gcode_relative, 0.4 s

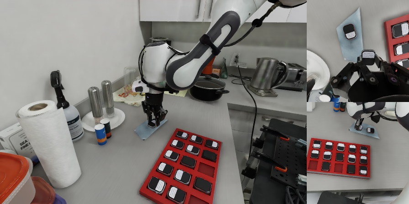R 600 220 77, 2 -2 -100, -100 6 -3, 41. Camera 248 645 483, 56 -67 -48, -76 -65 2

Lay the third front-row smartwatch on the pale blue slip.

G91 G1 X23.6 Y-2.0 Z-19.6 A-0.1 B0.0 C9.4 S0.5
